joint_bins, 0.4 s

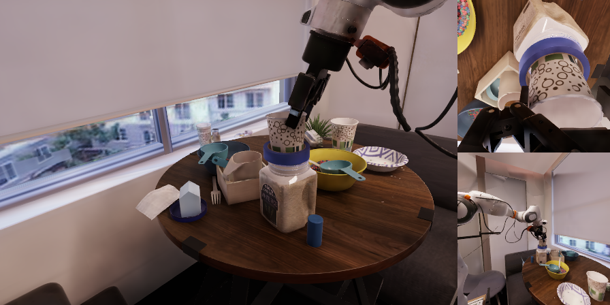R joints 6 -5 7 -108 6 122 -2, 595 160 232, 29 17 -94, -26 96 9, 73. Camera 303 626 393, 68 -63 -38, -70 -71 -7

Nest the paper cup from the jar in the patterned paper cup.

124 129 123 151 125 108 131 212
